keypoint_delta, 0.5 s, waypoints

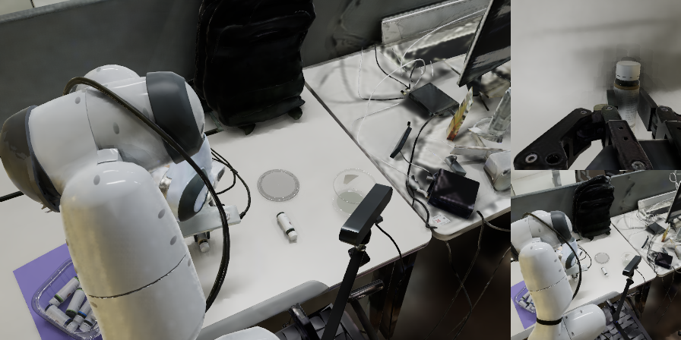R -130 977 652, 0 100 0, -95 0 -31, 23. Camera 1002, 0 75 66, 100 0 0

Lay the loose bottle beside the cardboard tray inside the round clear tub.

R521417506489501496510501502
